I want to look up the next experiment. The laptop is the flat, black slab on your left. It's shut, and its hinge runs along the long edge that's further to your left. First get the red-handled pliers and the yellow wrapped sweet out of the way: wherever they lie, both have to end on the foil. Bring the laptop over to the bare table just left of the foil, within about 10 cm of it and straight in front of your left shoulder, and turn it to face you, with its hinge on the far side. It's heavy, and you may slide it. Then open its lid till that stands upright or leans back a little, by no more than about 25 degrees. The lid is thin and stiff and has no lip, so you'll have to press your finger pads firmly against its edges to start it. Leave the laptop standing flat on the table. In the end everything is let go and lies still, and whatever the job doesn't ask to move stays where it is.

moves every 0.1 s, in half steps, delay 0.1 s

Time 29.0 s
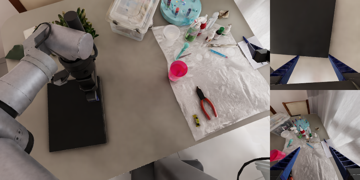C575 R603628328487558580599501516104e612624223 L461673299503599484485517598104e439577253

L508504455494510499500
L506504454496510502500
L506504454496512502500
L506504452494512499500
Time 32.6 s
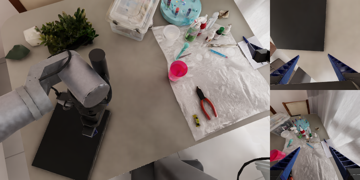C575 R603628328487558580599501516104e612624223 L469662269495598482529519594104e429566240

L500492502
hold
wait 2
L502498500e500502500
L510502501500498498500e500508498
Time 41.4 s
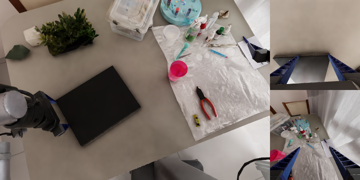C575 R603628328487558580599501516104e612624223 L429675275511599507446500584104e437596207

L532496545502516496500
L534496545502518498500
L534496543502518498500
L535498541502518496500
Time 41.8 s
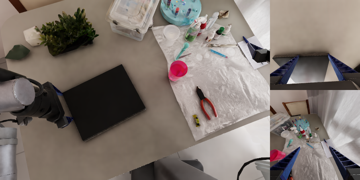C575 R603628328487558580599501516104e612624223 L433675282512599506455500589104e437596214

L537498541502516496500
L537496541502516498500
L539496540502518498500
L541498538502518496500
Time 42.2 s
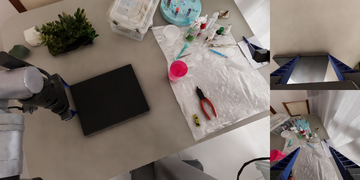C575 R603628328487558580599501516104e612624223 L439674289513599504466500594104e438597222

L543498536502518496500
L545500536502518496500
L545500534502518496500
L545500532500516496500
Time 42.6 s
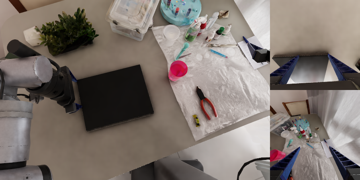C575 R603628328487558580599501516104e612624223 L443674295513599503476500597104e439598228

L548500530500516496500
L550498530502518496500
L552498529502518496500
L552500529500518496500
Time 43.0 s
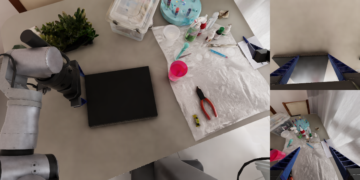C575 R603628328487558580599501516104e612624223 L449674300513599502486500599104e441598234

L548500524500516496500
L544500522500514496500e508494527
L539500517500512496500e504492522
L535498515500512496500
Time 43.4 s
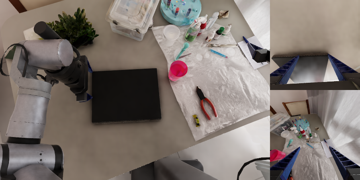C575 R603628328487558580599501516104e612624223 L456675305513599500496500600104e444598240

L527498510500508496500
L525498508500506496500
L514500505500504496500
L502500504
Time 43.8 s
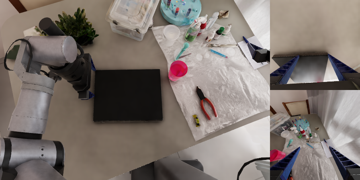C575 R603628328487558580599501516104e612624223 L458674306513599500499501600104e444597242

L496500504
L490498503
L484498503
L480498504
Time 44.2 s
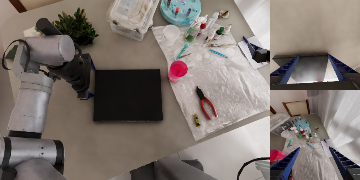C575 R603628328487558580599501516104e612624223 L457675306516599499501501600104e444597242

L488498505
L494496503
L496496504
L496498504
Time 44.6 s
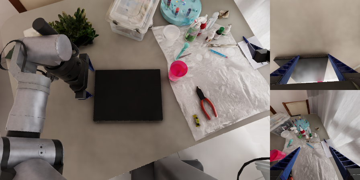C575 R603628328487558580599501516104e612624223 L455674306515599499501501600104e444597242

L496498502
L496498502
L496498502
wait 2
L500480502
L500458502
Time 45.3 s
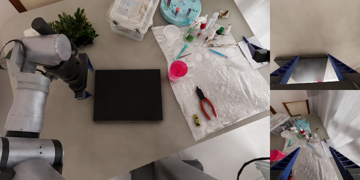C575 R603628328487558580599501516104e612624223 L455674306515599499500501600104e443596241

L521446486506500501500
L543444468510500501500
L570472436514500503500
L587496423520498504500e478510402
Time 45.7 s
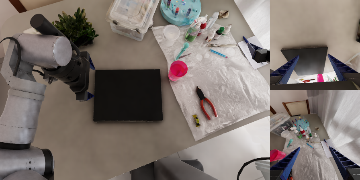C575 R603628328487558580599501516104e612624223 L462663300513599507498493600104e439596232

L600510412518500504500e491514399
L598508412518500504500
L593506422516500501500
L583506427514500501500
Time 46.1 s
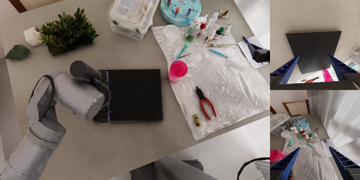C575 R603628328487558580599501516104e612624223 L480665285510597521496480598104e439599215

L563504447510502501500
L550504458506502499500
L524502480
L513502489
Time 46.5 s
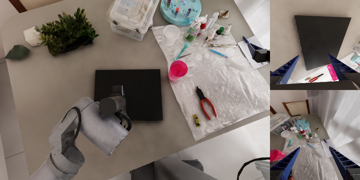C575 R603628328487558580599501516104e612624223 L490665277509596527497474596104e442602207

L502500498
L502500498
L502500498
L502500498
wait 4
L504520500
L506538505
L505536508
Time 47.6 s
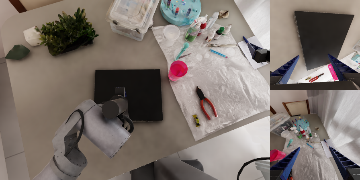C575 R603628328487558580599501516104e612624223 L490667277509596527496473596104e443603206

L503522514
L500508518
L499502516
L501500514
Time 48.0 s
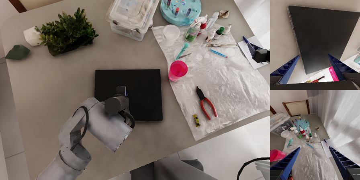C575 R603628328487558580599501516104e612624223 L491671280509596526496474596104e444605207

L499500514
L499500512
L499500512
L499498512
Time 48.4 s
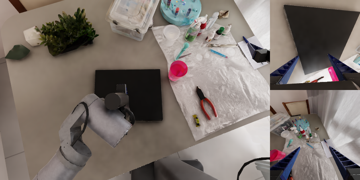C575 R603628328487558580599501516104e612624223 L491671281509596525496475597104e445605209

L499498514
L499496514
L499494514
L499490514
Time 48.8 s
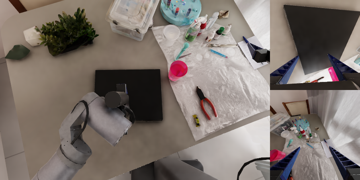C575 R603628328487558580599501516104e612624223 L491671281509596524496476597104e445605210

L499488516
L499484516
L499480516
L499478516
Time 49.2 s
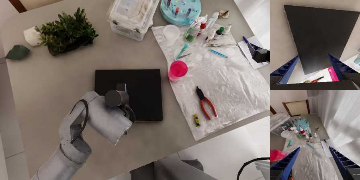C575 R603628328487558580599501516104e612624223 L491670281509597524496476597104e444605211

L498476518
L498472518
L498468520
L498476520
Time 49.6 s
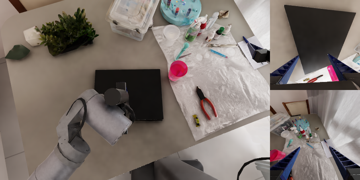C575 R603628328487558580599501516104e612624223 L491666281509597524496477597104e444605212

L498486518
L498490518
L498490518
L498490518
L498490518
L498490518
L498490518
L498490518
L498490518
L498490518
L498490518
L498490518
L498490504
L499492492
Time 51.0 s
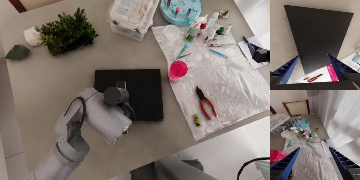C575 R603628328487558580599501516104e612624223 L491666281509597524496476597104e444604212

L499502488508498501500
L497514484508498501500
L501518486510498499500
L501518494512498499500
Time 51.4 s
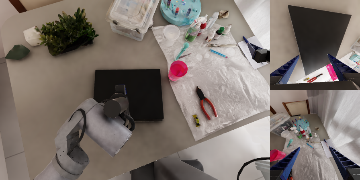C575 R603628328487558580599501516104e612624223 L491667280509594532495469595104e444604206

L503512510506500501500
L504504526
L501494530
L500492518
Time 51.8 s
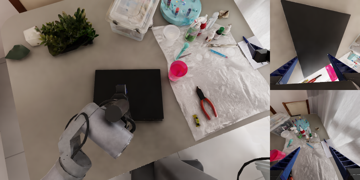C575 R603628328487558580599501516104e612624223 L491668282509594533495467594104e445604205

L499484514
L499478514
L499470516
L499468516
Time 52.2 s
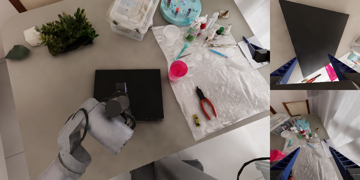C575 R603628328487558580599501516104e612624223 L491666283509594532495468595104e444604208

L498464518502500500500
L498462520500500500500
L498456524498502500500
L498454526498502500500
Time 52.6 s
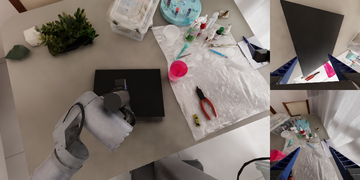C575 R603628328487558580599501516104e612624223 L491660284509595530495471595104e443604212

L497450532498500502500
L497448534498500502500
L497446538498502500500e476460568
L496444542e470448570
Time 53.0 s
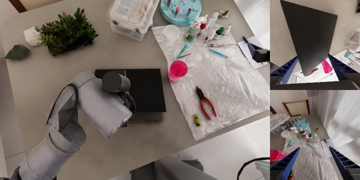C575 R603628328487558580599501516104e612624223 L492651287510597524496476597104e442602223

L496442550500500502500
L495440554
L494438564500500502500e492446574
L494438570500500500500e489434575
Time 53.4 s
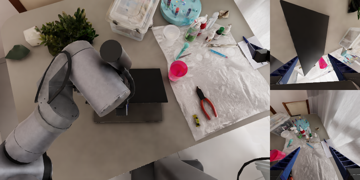C575 R603628328487558580599501516104e612624223 L492641294510597520497480598104e439594236

L493444578500498502500
L493452582498498502500
L495458586496498500500e518448570
L497464586496498500500e519442564
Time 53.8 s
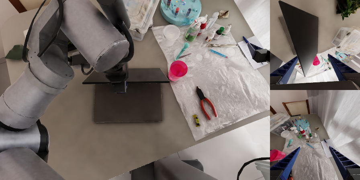C575 R603628328487558580599501516104e612624223 L491631307510598517497483599104e441584251

L495470586498498502500
L495478580496498502500
L496486574
L496490570498498500500e528458543
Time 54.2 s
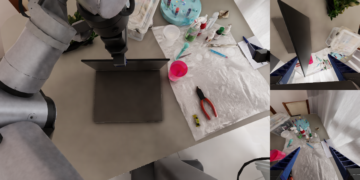C575 R603628328487558580599501516104e612624223 L491626323510599513497487599104e447576263

L495494562496500500500e527456536
L491494557
L496498550498498500500
L496502544
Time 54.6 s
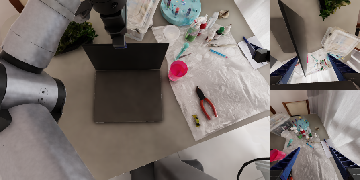C575 R603628328487558580599501516104e612624223 L491626335510599510498490600104e454570271

L497502536e524474522
L497502532500498502500e521472518
L494500526
L496498520
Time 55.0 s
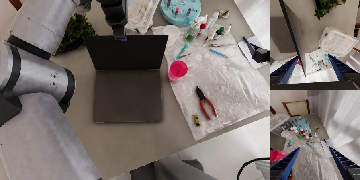C575 R603628328487558580599501516104e612624223 L491626340510599509498491600104e458567274

L497496508
L496496500
L496496498
L496498500e496490500
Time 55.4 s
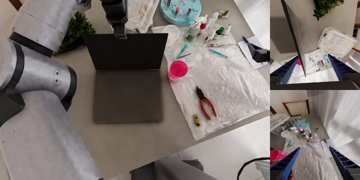C575 R603628328487558580599501516104e612624223 L491626341510599509497491600104e459566275

L498498502e498488500
L494496503
L496496502
L496496502
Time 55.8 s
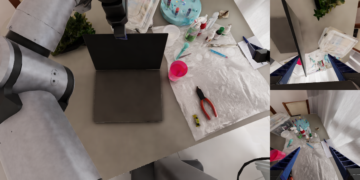C575 R603628328487558580599501516104e612624223 L491626341510599509497491600104e458565274

hold
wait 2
L497494484
L497488464
L478464458
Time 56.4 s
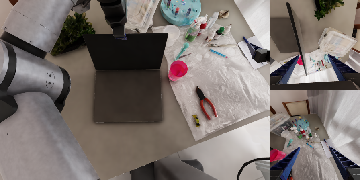C575 R603628328487558580599501516104e612624223 L490624338509599510496491599104e455564272

L463442463
L452432472
L454436476e468450475
L465448483e477452482
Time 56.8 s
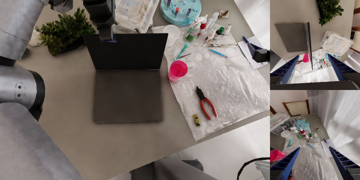C575 R603628328487558580599501516104e612624223 L481612331510599509497491600104e448559267

L473464490
L489486493
L496494498
hold
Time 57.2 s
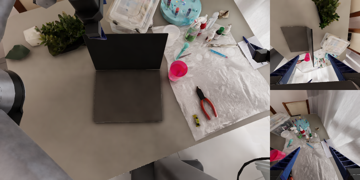C575 R603628328487558580599501516104e612624223 L478607329509599510497491600104e445554265

hold
hold
hold
hold
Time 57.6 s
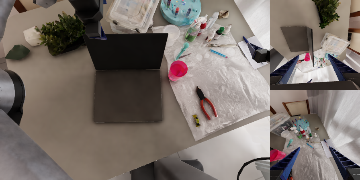C575 R603628328487558580599501516104e612624223 L478607329509599510497491600104e445554265

hold
hold
hold
hold
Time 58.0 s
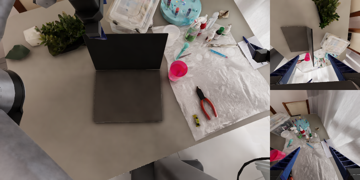C575 R603628328487558580599501516104e612624223 L478607329510599510497491600104e445554265

hold
hold
hold
hold
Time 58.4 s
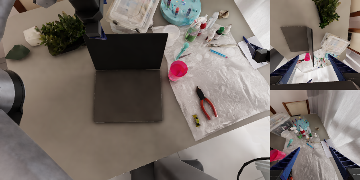C575 R603628328487558580599501516104e612624223 L478607329510599510497491600104e445554265

done
